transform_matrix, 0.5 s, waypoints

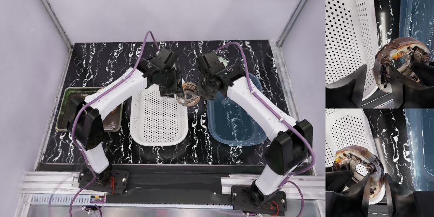R 328 -45 199, 47 21 -86, -12 -95 -29, 24. L 330 40 185, 39 -36 -85, 5 -91 41, 40. Camera -161 -2 973, 47 10 -88, 13 -99 -4
right matrix: 0.873 -0.115 0.473 0.328 -0.237 -0.949 0.206 -0.045 0.425 -0.292 -0.857 0.199; gripper: 0.024
left matrix: 0.920 0.047 0.390 0.330 0.200 -0.910 -0.364 0.040 0.338 0.413 -0.846 0.185; gripper: 0.040

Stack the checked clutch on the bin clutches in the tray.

right gripper: 0.000
left matrix: 0.917 0.046 0.396 0.330 0.204 -0.908 -0.367 0.040 0.342 0.417 -0.842 0.188; gripper: 0.036
